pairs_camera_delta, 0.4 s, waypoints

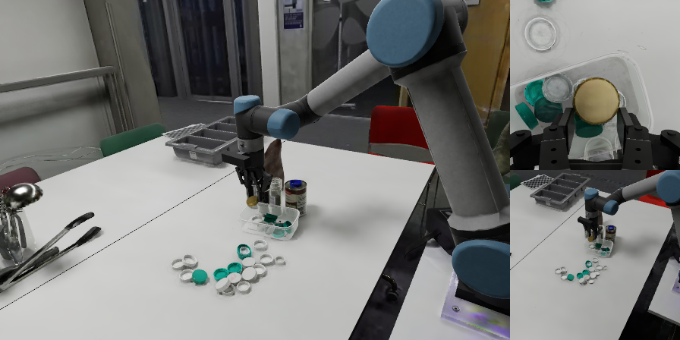R 2 76 1032, 8 90 42, -74 -23 63, 35. Camera 617, -6 -91 -41

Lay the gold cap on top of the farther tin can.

position x=-1 y=-9 z=-3 rotation rx=+0.7 ry=+0.0 rz=+0.6 grip=-34
